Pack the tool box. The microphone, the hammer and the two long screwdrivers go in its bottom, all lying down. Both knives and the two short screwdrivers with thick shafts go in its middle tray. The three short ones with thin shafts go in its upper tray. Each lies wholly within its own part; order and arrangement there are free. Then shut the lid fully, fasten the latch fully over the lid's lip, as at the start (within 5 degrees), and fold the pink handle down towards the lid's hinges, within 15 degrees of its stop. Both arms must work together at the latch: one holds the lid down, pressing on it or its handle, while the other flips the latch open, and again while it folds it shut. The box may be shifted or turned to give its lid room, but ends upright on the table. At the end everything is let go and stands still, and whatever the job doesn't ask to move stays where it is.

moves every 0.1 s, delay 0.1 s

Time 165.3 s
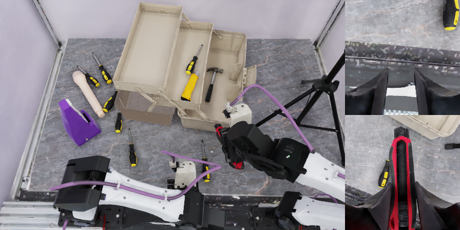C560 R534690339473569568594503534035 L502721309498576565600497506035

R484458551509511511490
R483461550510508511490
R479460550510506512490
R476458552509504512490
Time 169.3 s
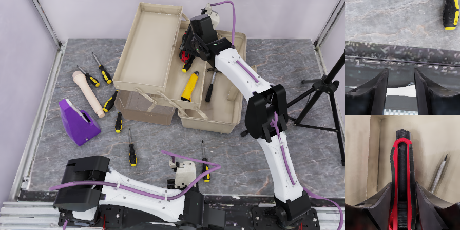C560 R508695441479555581589545493035 L502721308498576565600497506035

R499503512505501499490
R501501510504501499490
R502500509504500498490
R502500509504500498490
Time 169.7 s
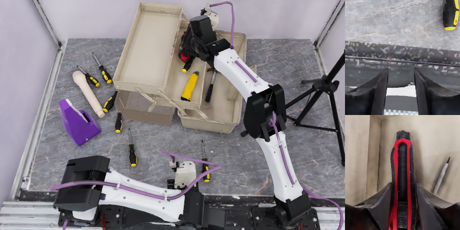C560 R508696443479554581589546493035 L502721308498576565600497506035

R502500509504501498490
R502500508504501498490
R503499506503501498490
R503498504
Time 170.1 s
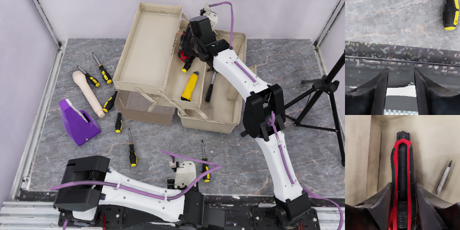C560 R507697444478553582589545494035 L502721308498576565600497506035

R503498502
R503497501
R501496501
R500493499
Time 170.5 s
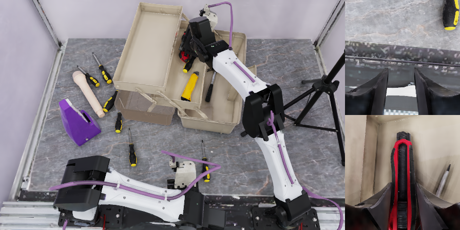C560 R508698445481552583590543494035 L502721308498576565600497506035

R499493499
R499493499
R499493499
R499494499
R499494499500500502514 L500500500500500500512
R499494499500500502511 L500500500500500500512
